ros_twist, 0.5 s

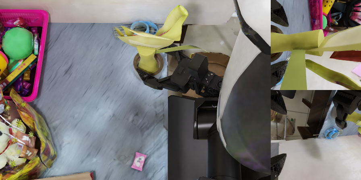R 23 -292 103, 69 -38 -62, 10 -80 59, 92. L 277 -190 78, 91 -35 -22, -34 -94 9, 82. Camera 203 253 967, 8 -35 -93, -98 -22 0

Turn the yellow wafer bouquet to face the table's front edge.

right_twist: {linear: {x: 0.000, y: 0.000, z: 0.000}, angular: {x: 0.00, y: 0.00, z: 0.00}}
right_gripper: {position: 0.092}
left_twist: {linear: {x: 0.001, y: 0.002, z: 0.000}, angular: {x: 0.00, y: 0.00, z: 0.00}}
left_gripper: {position: 0.069}
